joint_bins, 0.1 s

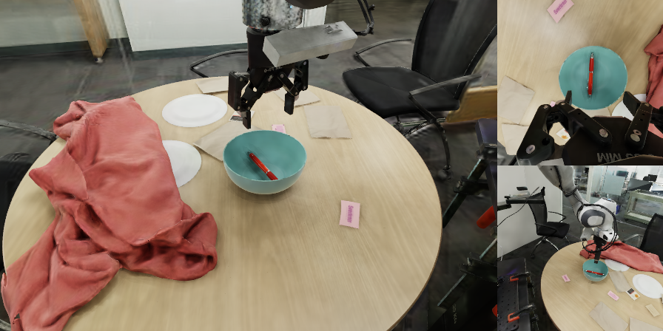R joints 24 30 -21 -115 16 142 28, 605 34 150, -1 0 -100, 60 80 0, 88. Camera 449 483 447, 31 -69 -65, -92 -39 -1

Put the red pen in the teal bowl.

128 128 128 128 128 128 128 254
